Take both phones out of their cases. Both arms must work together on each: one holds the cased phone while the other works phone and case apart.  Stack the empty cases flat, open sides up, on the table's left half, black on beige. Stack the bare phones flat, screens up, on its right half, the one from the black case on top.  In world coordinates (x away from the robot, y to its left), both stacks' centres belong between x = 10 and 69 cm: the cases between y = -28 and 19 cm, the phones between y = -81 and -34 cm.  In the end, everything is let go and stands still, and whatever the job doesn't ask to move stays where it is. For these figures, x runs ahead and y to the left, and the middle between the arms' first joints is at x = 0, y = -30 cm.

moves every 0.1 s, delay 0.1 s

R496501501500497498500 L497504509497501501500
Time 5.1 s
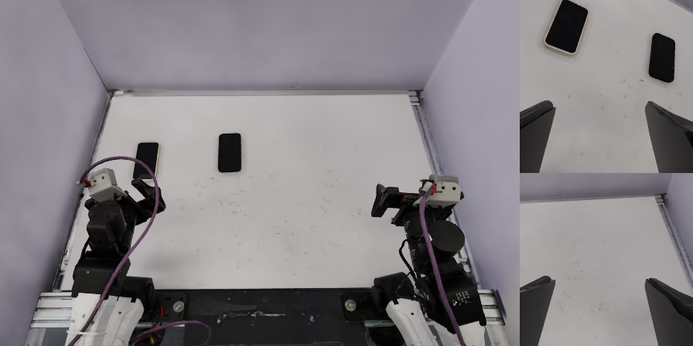C560 R578669341505509599600505494086 L426692350489532594592467522086

R492502502501494495500 L493509518494502502500
R486504503501491492495 L489514530491504504500
R482505504502488490495 L488512539491507505500
R479501504504486489500 L490506544493510506500
R486496504505490491500 L495491537500510505500
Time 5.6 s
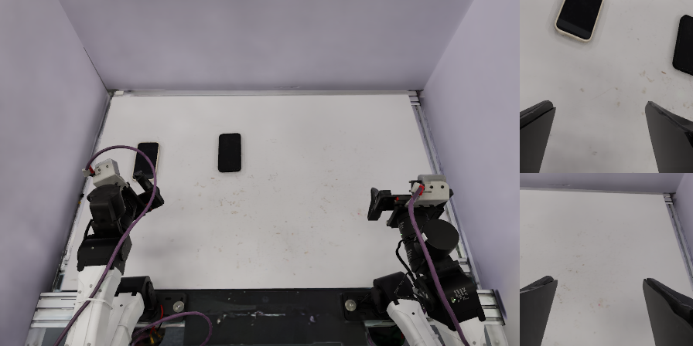C560 R575673342498512599600498502081 L421703356487550586592473529086

R485493503507490491500 L495483540503510506500
R482492503507487491500 L492482543503510506500
R479494504507485490500 L487486549500509507500
R485492504507489492500 L488489541500507506500
R483492504507488492494 L489494539499508507500
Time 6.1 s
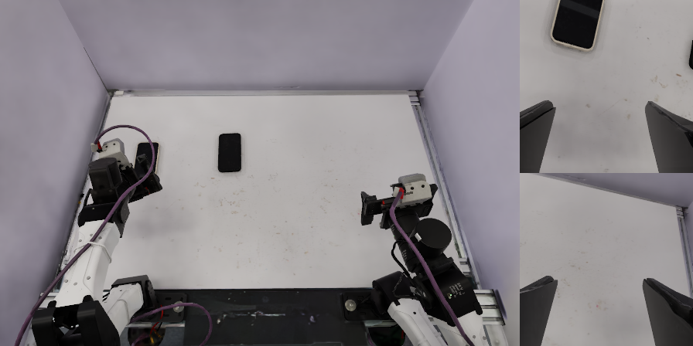C560 R570675343487512598598487514081 L419707367493559581595479524086

R481493504507487492494 L488491540500508507500
R478495505506485490495 L484492549498508507500
R481495504505488492500 L487493541499507506500
R479495504506487492500 L487497538497507506500
R478495504506486491500 L487497539497507506500
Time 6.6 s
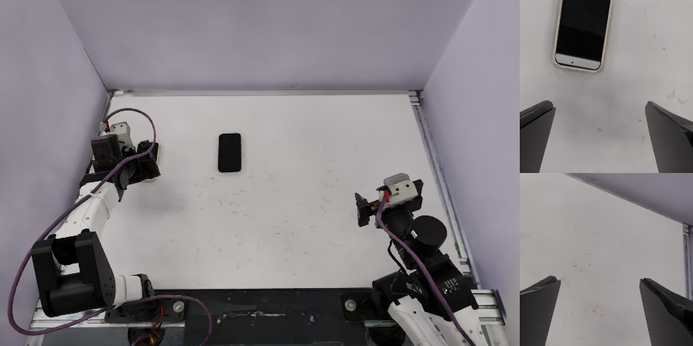C560 R565677345476512596593475527075 L414714381495569572597487519086

R477496504507485490500 L483500546494508507500
R481494504506487492500 L486502534495506505500
R480495503506486492493 L487506530492507505500
R479494503506486492493 L486507529491507505500
R478495504507485491495 L485506536490507506500
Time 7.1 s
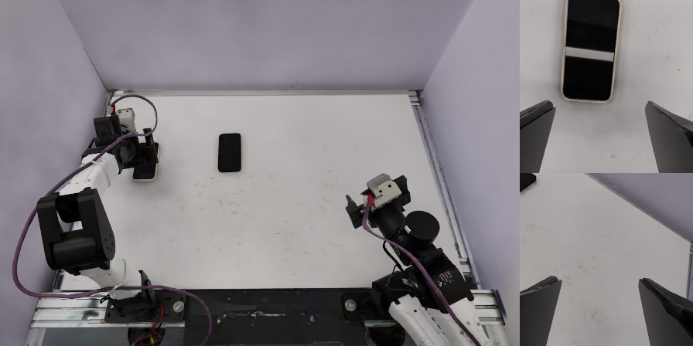C560 R559678346464515592585465539071 L410718395496575566599494513086

R481495503506487493500 L487507529492506505500
R480495502506487493500 L489511517491505504500
R481493502506488494500 L491510510492504503500
R482493502506488494500 L490508511493503503500
R484493502506489495500 L491508510494502503500
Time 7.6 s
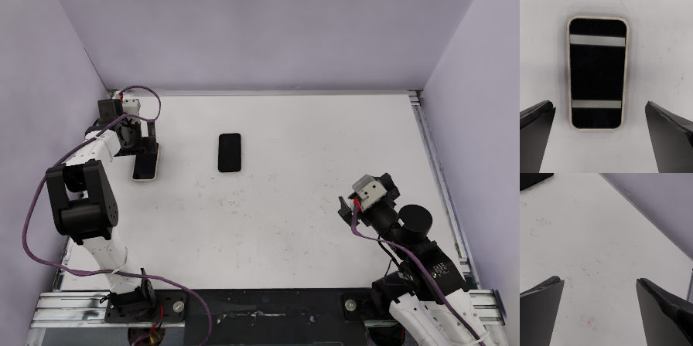C560 R553680347454518587575456549069 L407724405497582557600498507086

R486491501506490496500 L491506507495501503500
R488489501507492498500 L492502505497501503500
R490489501506494499500 L493500504498501502500
R491489501506495500500 L494500504
R491490500505495500500 L494502504498500502500
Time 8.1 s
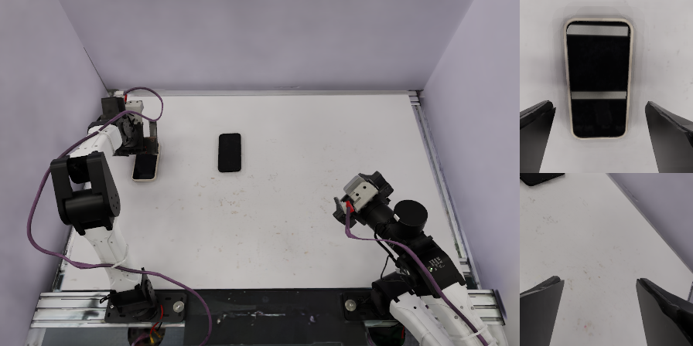C560 R551681348449520583569451554069 L407728406498585552600499505086

R491490500505495500500 L494503504
R492490500505495500500 L494502504
R493490500505496501500 L494498503
R494489500505496501500 L494495504
R494489500505497502500 L494494504
